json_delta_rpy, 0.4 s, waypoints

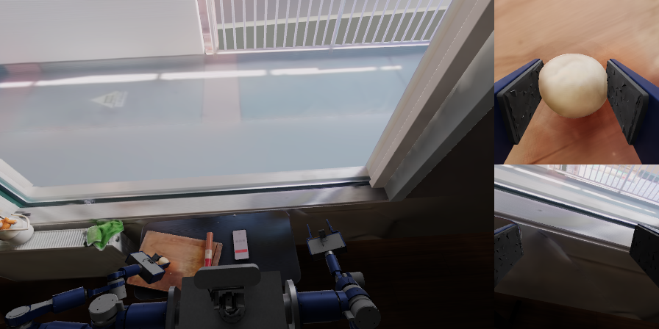R 384 -397 132, 92 0 -40, 11 -96 24, 86. L 284 352 51, 38 -32 -87, -64 -77 0, 46. Camera -107 -48 1383, 57 -2 -82, -6 -100 -2

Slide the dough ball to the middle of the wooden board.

{"right": {"position": {"x": 0.0, "y": -0.1, "z": 0.0}}, "left": {"position": {"x": 2.9, "y": -31.8, "z": 6.6}, "rotation": {"roll": -0.4, "pitch": -0.4, "yaw": -0.4}, "grip": 0.51}}
